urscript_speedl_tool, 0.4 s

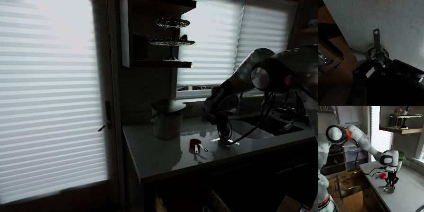R 443 485 917, 23 97 -4, -8 6 99, 22. Camera 537, 1 29 96, 100 -2 0

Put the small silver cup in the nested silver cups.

speedl(in_tool([0.001, 0.000, 0.002, -0.01, 0.01, 0.00]), a=5)
rq_move(145)
